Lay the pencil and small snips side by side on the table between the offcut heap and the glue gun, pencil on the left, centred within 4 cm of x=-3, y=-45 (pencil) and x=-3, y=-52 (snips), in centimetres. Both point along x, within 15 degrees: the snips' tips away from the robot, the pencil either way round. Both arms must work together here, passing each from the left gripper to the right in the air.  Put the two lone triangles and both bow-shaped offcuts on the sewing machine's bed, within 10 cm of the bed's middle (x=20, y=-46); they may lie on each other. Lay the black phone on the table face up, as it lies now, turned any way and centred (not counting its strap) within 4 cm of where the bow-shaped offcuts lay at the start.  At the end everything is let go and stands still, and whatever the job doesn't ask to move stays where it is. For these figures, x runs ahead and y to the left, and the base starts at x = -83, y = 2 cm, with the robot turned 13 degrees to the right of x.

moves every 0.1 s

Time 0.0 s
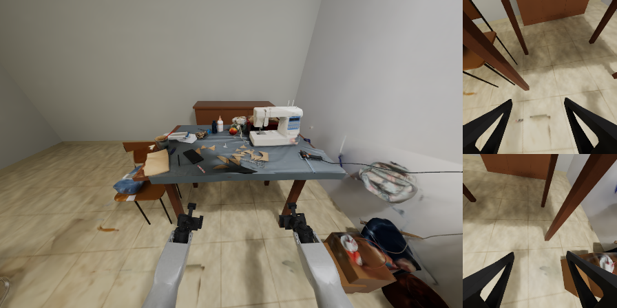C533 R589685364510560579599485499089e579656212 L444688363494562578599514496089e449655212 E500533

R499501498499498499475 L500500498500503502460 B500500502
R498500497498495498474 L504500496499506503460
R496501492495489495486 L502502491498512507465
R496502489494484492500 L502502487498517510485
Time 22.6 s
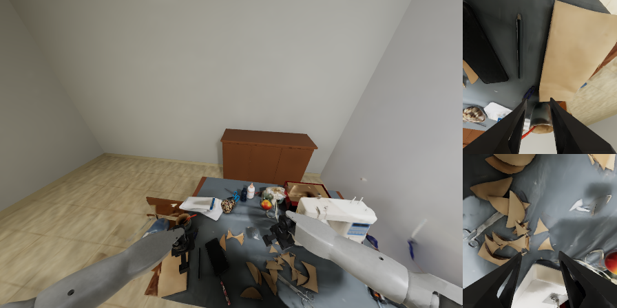C534 R563698329500600500466500594063e634621250 L440697321494598517406500466040e373612236 E500533

B505502500
hold
hold
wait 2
R498501500500503500494
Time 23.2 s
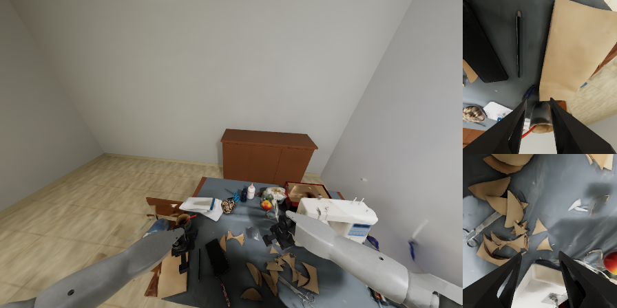C534 R563698328500600500467500594062e634621250 L440697321494598517406500466040e373612235 E500533

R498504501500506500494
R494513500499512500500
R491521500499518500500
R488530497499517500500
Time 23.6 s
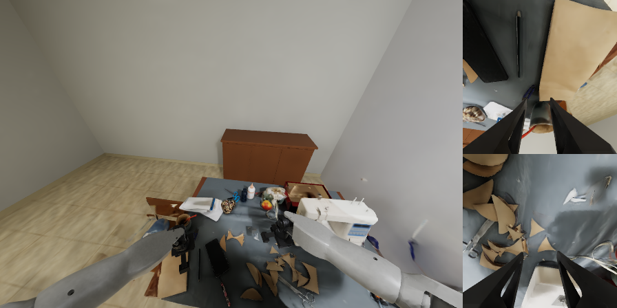C534 R563701330502600501483499599057e631624250 L440697321494598517406500466040e373612235 E500533

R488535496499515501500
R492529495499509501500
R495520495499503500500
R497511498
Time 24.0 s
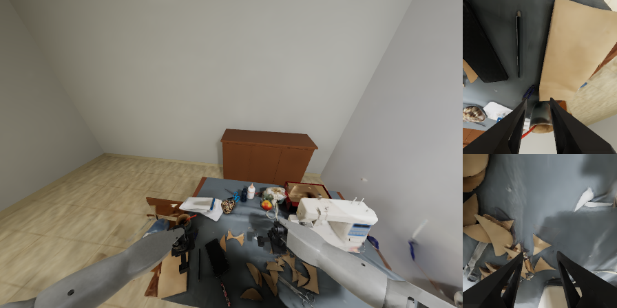C534 R560714327501600499496501600057e625631247 L440697321494598517406500466040e373612235 E500533

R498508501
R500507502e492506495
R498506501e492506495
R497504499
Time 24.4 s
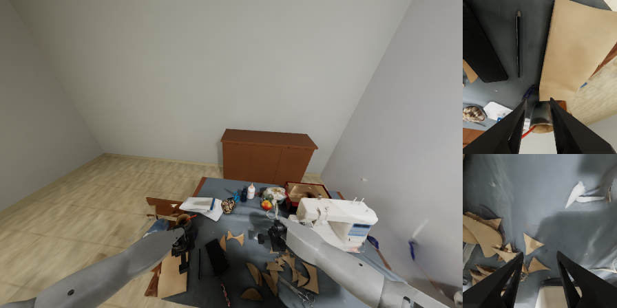C534 R561715331502600502497498600057e623632247 L440697321494598517406500466040e373612235 E500533

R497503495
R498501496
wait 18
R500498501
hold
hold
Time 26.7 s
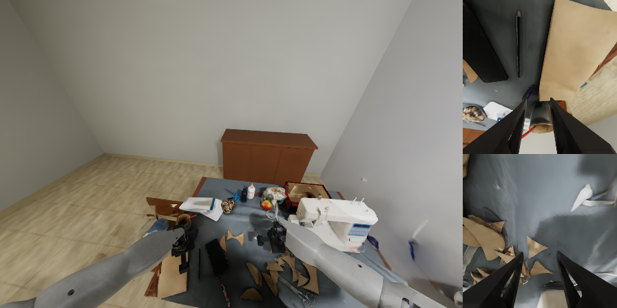C534 R560716329501600501496499600057e622633246 L440697321494598517406500466040e373612235 E500533

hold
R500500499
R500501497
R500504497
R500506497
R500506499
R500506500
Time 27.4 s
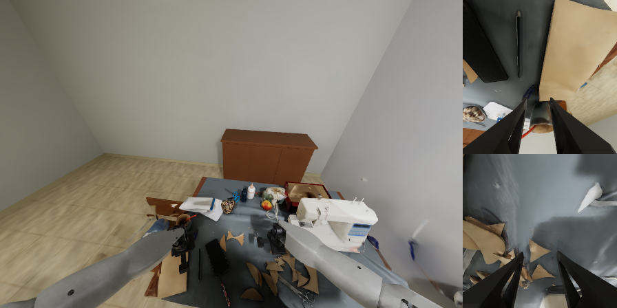C534 R560719329502600500496500600057e622633246 L440697321494598517406500466040e373612235 E500533

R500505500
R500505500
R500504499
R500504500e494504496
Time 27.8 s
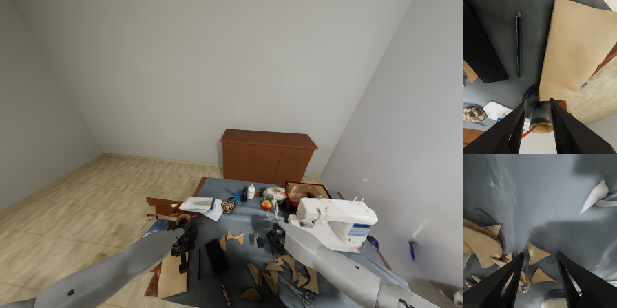C534 R560720329501600500496500600057e621634245 L440697321494598517406500466040e373612235 E500533

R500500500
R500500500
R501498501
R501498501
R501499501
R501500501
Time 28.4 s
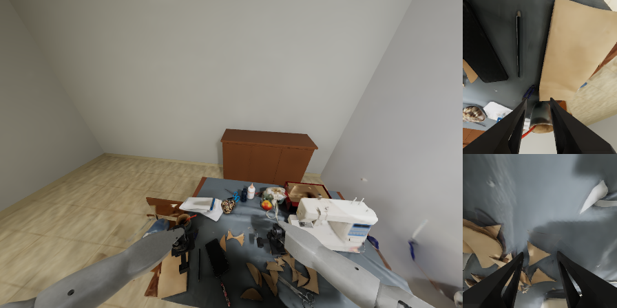C534 R560721329501600500496500600057e620635245 L440697321494598517406500466040e373612235 E500533

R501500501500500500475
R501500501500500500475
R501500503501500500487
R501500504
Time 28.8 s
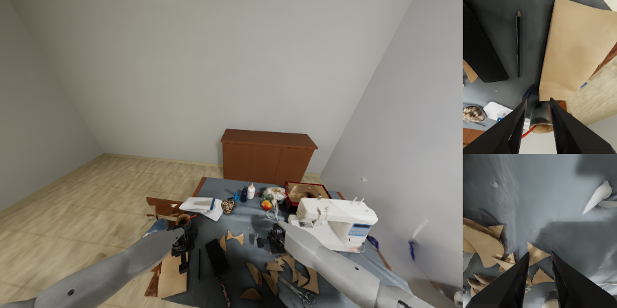C534 R560721328501600498496502600037e620635245 L440697321494598517406500466040e373612235 E500533

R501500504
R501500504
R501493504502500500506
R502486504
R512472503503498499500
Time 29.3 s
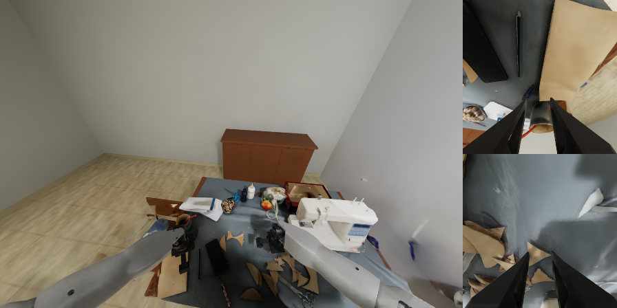C534 R558720328500600500495500600037e620635245 L440697321494598517406500466040e373612235 E500533

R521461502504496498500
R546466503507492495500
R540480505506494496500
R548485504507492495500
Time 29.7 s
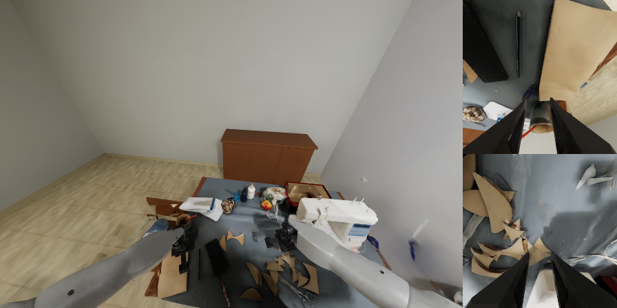C534 R571708329504600508485493599037e633626241 L440697321494598517406500466040e373612235 E500533

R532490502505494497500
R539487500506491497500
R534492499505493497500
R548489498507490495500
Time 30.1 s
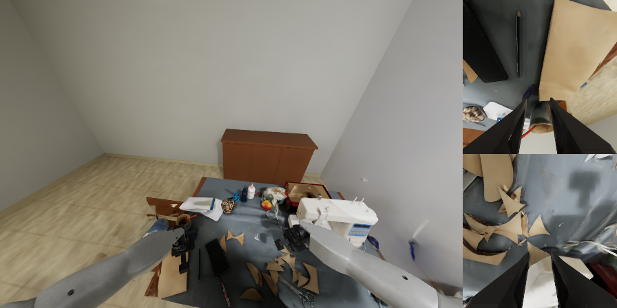C534 R582705330505598517472485595037e641619237 L440697321494598517406500466040e373612235 E500533

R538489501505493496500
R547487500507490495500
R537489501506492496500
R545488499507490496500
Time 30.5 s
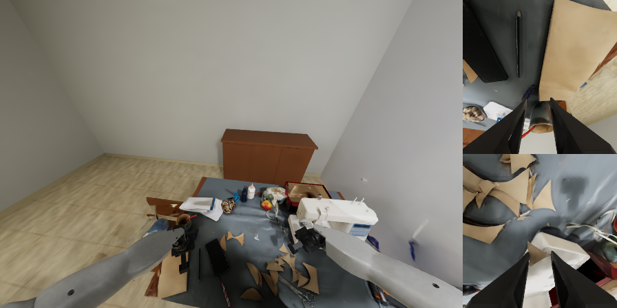C534 R595702330507596526461479590037e649612232 L440697321494598517406500466040e373612235 E500533

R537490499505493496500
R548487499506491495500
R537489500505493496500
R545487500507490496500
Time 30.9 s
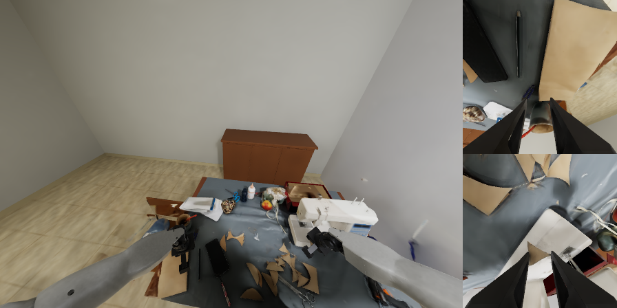C534 R611698331506593536448472581037e657601227 L440697321494598517406500466040e373612235 E500533

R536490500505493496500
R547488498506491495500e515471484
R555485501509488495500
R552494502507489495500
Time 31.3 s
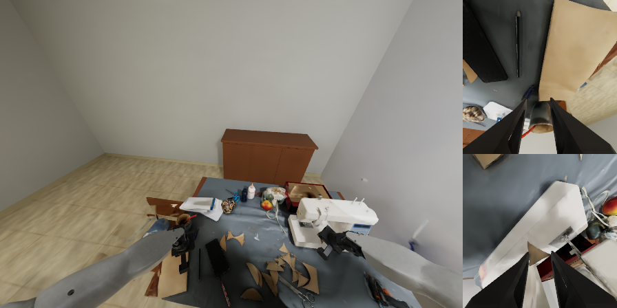C534 R626693333504588548435466568037e662592222 L440697321494598517406500466040e373612236 E500533

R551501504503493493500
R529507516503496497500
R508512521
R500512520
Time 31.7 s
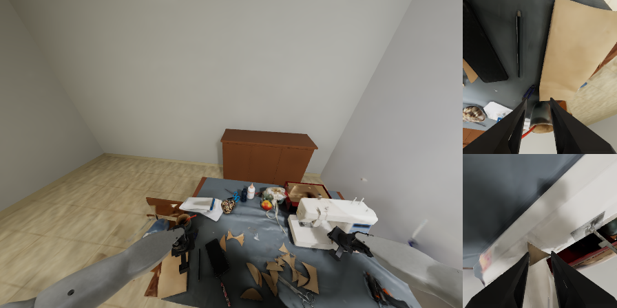C534 R639698336506587549430469564037e662591222 L440697321494598517406500466040e373612235 E500533

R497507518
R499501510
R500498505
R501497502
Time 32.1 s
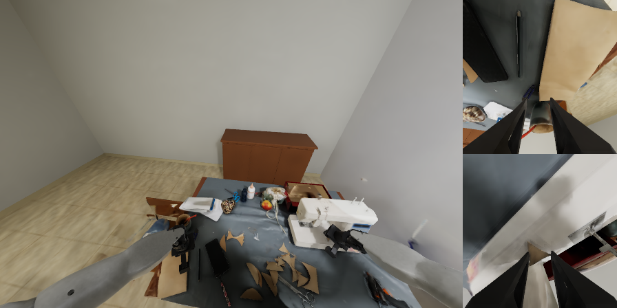C534 R637700339505587550430467564037e660595223 L440697321494598517406500466040e373612235 E500533

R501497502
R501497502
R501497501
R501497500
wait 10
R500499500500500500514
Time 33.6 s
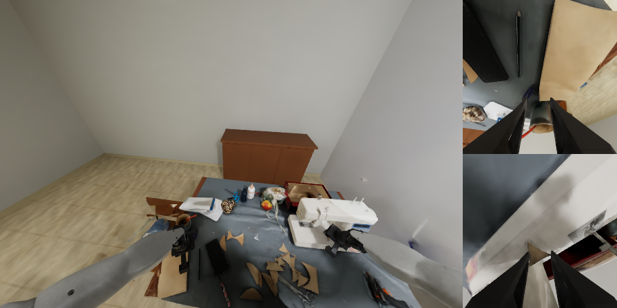C534 R638699340505587550430467564039e660595224 L440697321494598517406500466040e373612235 E500533

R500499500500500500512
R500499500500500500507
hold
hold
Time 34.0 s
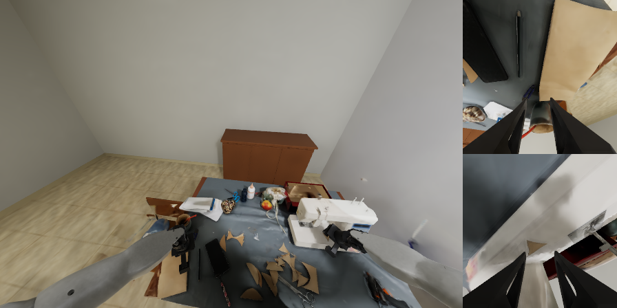C534 R638699340505587550430467564049e661595223 L440697321494598517406500466040e373612235 E500533

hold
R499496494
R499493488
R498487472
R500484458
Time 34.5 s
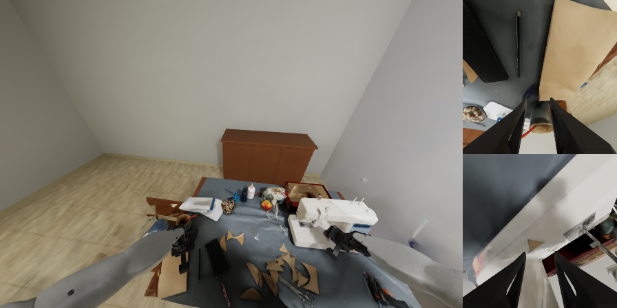C534 R636696335504586551430466563049e663590221 L440697321494598517406500466040e373612235 E500533

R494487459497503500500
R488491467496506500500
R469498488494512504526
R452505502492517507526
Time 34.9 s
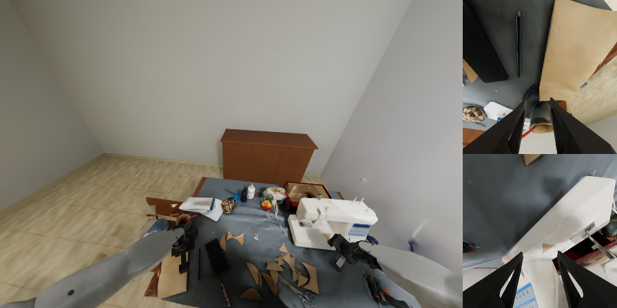C534 R631695322510590542440472575066e665585218 L440697321494598517406500466040e373612235 E500533

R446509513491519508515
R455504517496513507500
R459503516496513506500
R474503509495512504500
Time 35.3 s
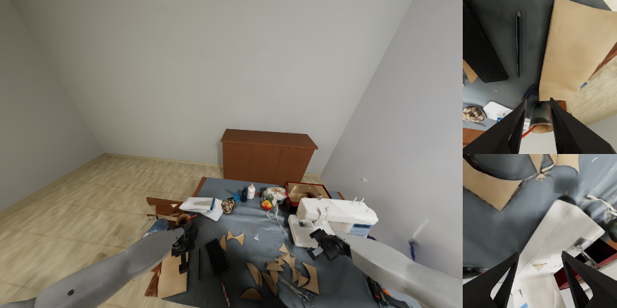C534 R615698326511594532459475588073e658600224 L440697321494598517406500466040e373612235 E500533

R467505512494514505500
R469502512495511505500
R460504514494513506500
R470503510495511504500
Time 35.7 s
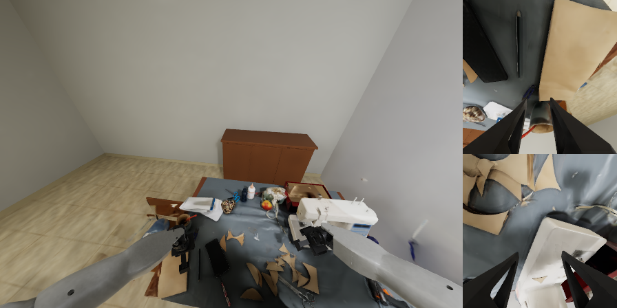C534 R603700330510597521477481596073e650611230 L440697321494598517406500466040e373612235 E500533

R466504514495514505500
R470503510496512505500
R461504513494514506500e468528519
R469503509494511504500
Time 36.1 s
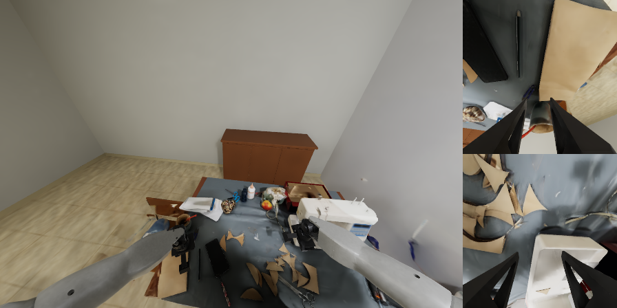C534 R592702333508599512495488599073e641620236 L440697321494598517406500466040e373612235 E500533

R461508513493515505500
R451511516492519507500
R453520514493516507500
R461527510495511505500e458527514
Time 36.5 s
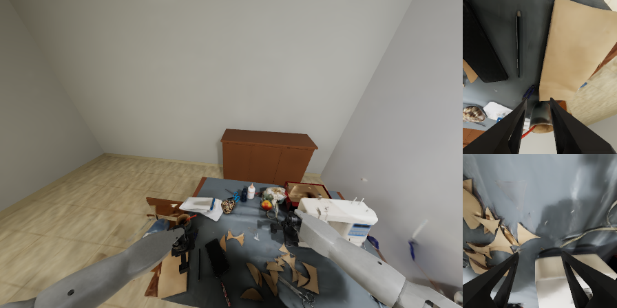C534 R577709338502600502517497599073e628629244 L440697321494598517406500466040e373612235 E500533

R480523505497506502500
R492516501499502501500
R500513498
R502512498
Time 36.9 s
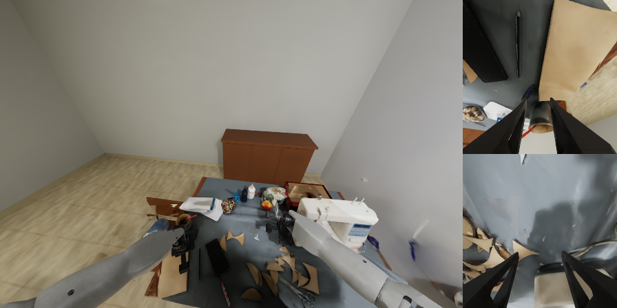C534 R575715340501600501521499598073e621634245 L440697321494598517406500466040e373612235 E500533

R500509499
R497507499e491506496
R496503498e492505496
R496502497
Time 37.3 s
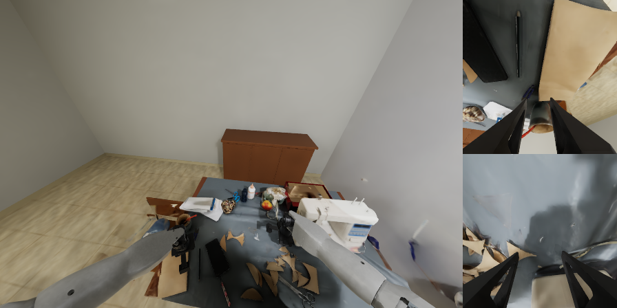C534 R575717341502600502521498598073e619635245 L440697321494598517406500466040e373612235 E500533

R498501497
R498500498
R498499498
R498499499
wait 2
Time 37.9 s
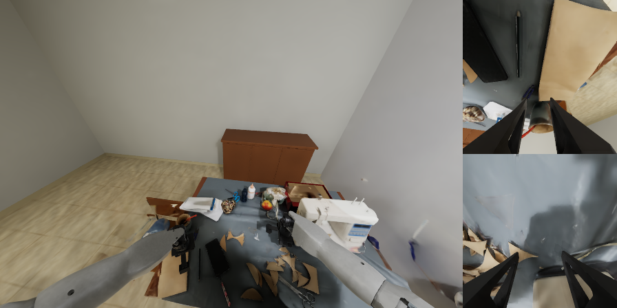C534 R575717340501600502521498598073e619636244 L440697321494598517406500466040e373612235 E500533

hold
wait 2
R501498500500497500500
R501497499500494500500
R501495500500487500500
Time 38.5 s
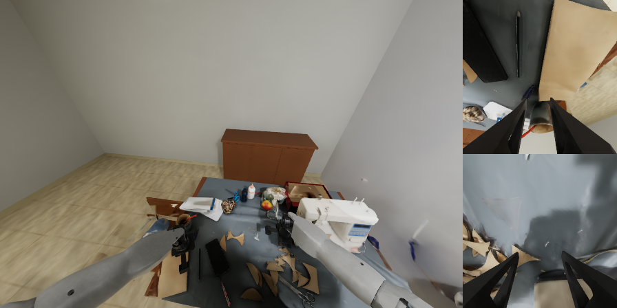C534 R573718338500600500514500599073e619635245 L440697321494598517406500466040e373612235 E500533

R502492501500481500500
R506489503500475499500
R507486506501472499500
R507486507502472499500
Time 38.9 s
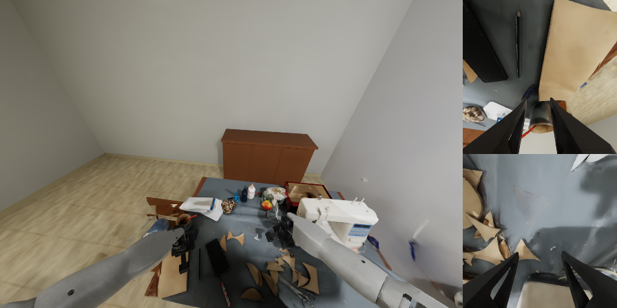C534 R572716337500600499477501597073e623632247 L440697321494598517406500466040e373612235 E500533

R505488504502472499500
R504490499501471499496
R504491499501471499500
R504491500501471500500
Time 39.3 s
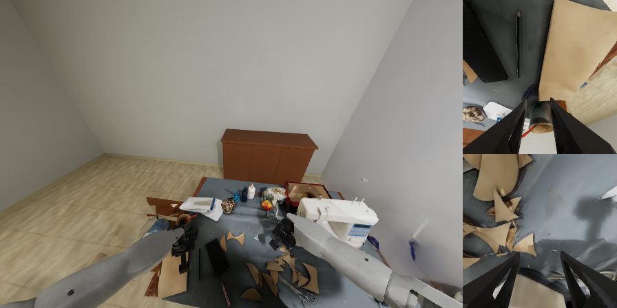C534 R572715335500600498439501579070e628627249 L440697321494598517406500466040e373612235 E500533

R504491501501471500500
R504492499501471499500
R504493498501471499500
R503493497501471500500
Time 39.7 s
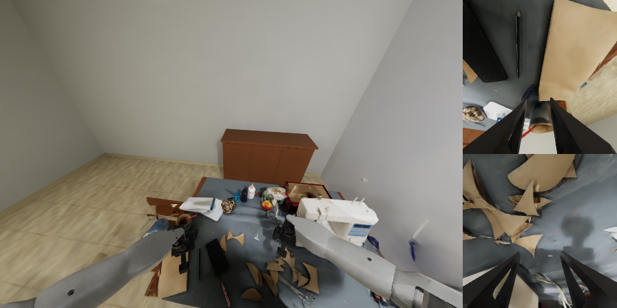C534 R572714333501600499411501546070e631623250 L440697321494598517406500466040e373612235 E500533

R503493498501471500500
R504493498501472500500
R503494497501472500500
R503495497501472499500
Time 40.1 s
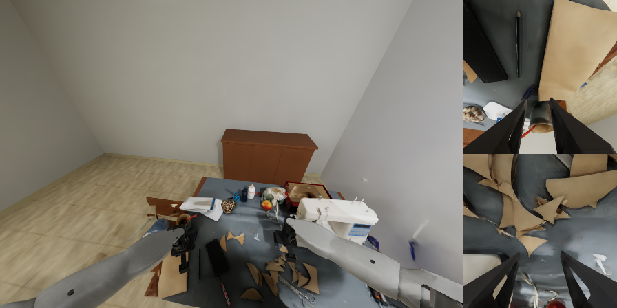C534 R572714330500600499400500506070e635619252 L440697321494598517406500466040e373612235 E500533

R503496496501472499500
R502497497501477500500
R503498498500482500500e510477515
R504500500500488499500e508476519
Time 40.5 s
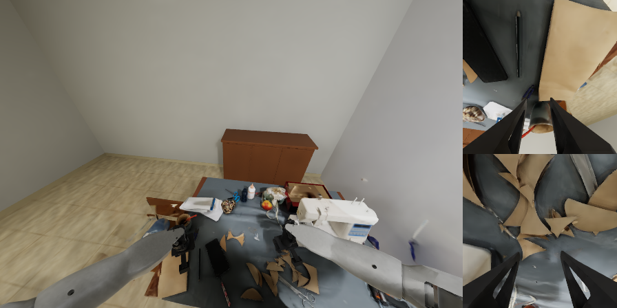C534 R571716326500600498403500475070e637616254 L440697321494598517406500466040e373612235 E500533

R504498506501491499500e506478519
R505496514503497499500
R505499513
R503504505e500489512
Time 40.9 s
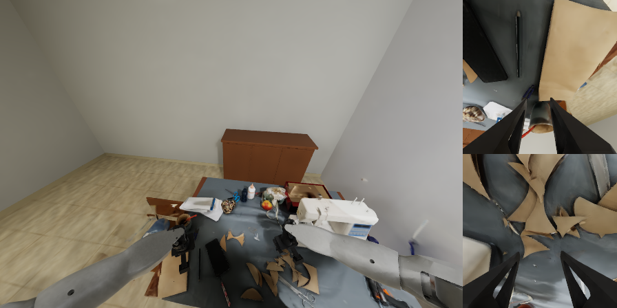C534 R572716328502600500405502470070e638611259 L440697321494598517406500466040e373612235 E500533

R501506501e501486514
R501502501
R501492513
R500494508
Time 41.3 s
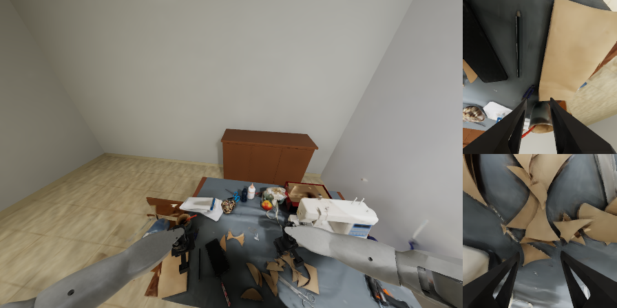C534 R573718327502600499405502470070e638609261 L440697321494598517406500466040e373612235 E500533

R499497503
R499497502
R499497502
R500498501
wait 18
R501500503500503500500
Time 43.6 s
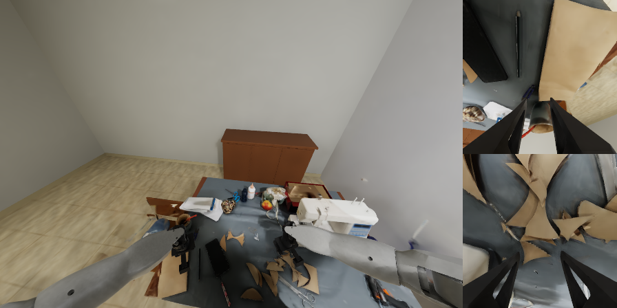C534 R573718328502600500404502471070e638609261 L440697321494598517406500466040e373612235 E500533

R502501505500506500500
R502501505500505500500
R500503503e498493509
R498506499e498493509
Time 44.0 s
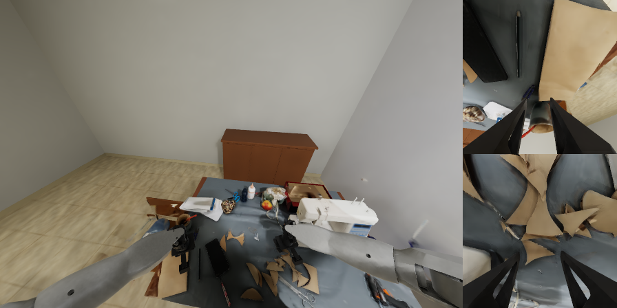C534 R574719330501600500403501477070e637608262 L440697321494598517406500466040e373612235 E500533

R499503500
R499499506
R499502501
R499504501
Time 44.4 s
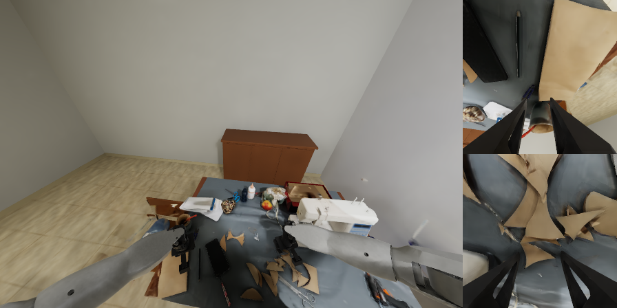C534 R574721329501600499403501476070e637608264 L440697321494598517406500466040e373612235 E500533

R500500500
R500500500
hold
hold
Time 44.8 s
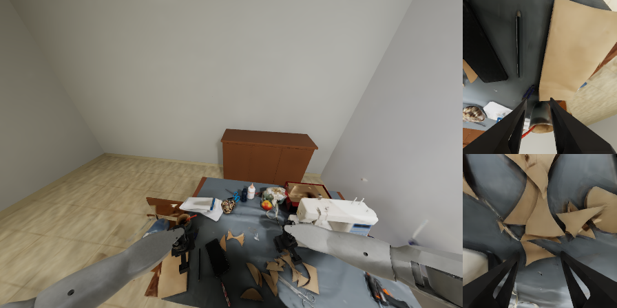C534 R574721330501600500403501476070e637608264 L440697321494598517406500466040e373612235 E500533

hold
R500500499
R500502499
R500501499499500500475
R500501499499500500475
R499501498499500500487
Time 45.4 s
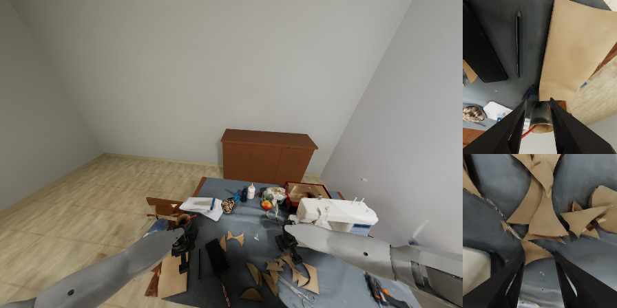C534 R575721331502600501403502476050e637608264 L440697321494598517406500466040e373612235 E500533

R497500497499500501495
R497500497499500501495
R497501497499500501495
R497494496499500501505
R497487495
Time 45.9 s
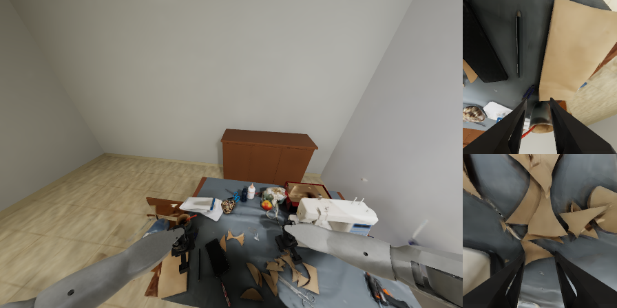C534 R573720330501600500403501476050e637607263 L440697321494598517406500466040e373612235 E500533

R501471493
R507457494501499499500
R526457497504497499500
R540461505507496499500
